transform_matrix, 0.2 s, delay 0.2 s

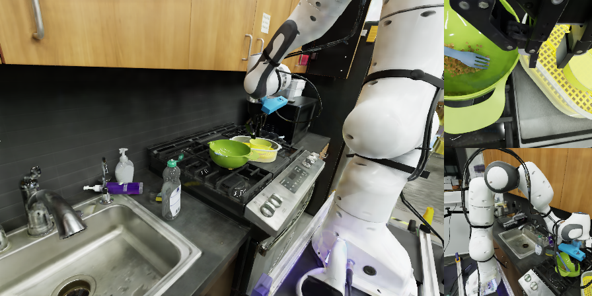R 457 -294 376, -2 -22 -98, -6 -97 22, 27. Camera 12 539 687, 55 -74 -39, -77 -63 11
matrix: 0.998 -0.061 -0.018 0.457 -0.063 -0.974 -0.218 -0.294 -0.004 0.219 -0.976 0.376; gripper: 0.027

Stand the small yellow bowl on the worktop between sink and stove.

matrix: 0.997 -0.076 -0.028 0.484 -0.081 -0.965 -0.249 -0.343 -0.008 0.251 -0.968 0.349; gripper: 0.028
